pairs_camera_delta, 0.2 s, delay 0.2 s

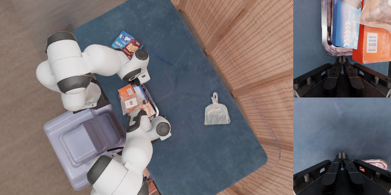R 55 142 1342, -7 -2 100, -87 49 -5, 1. L -76 -103 1367, -16 33 93, -84 45 -31, 2. Camera 1383, 0 -10 -99

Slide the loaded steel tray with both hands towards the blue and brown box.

R: position x=-7 y=-13 z=+0 rotation rx=+0.1 ry=+0.0 rz=+0.4 grip=-1 | L: position x=+1 y=+2 z=-4 rotation rx=-0.5 ry=+0.5 rz=+0.4 grip=-1
